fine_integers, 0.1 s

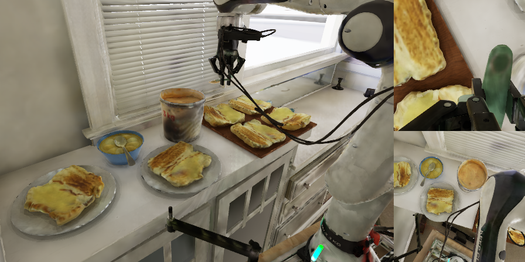R 513 93 237, -15 9 -98, 27 96 5, 21. Camera -224 604 543, 76 -41 -50, -46 -89 2
51284,9321,23737,-3927,-29483,-1092,2129

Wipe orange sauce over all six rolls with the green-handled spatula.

48223,4450,18409,-4147,-29850,-2156,1
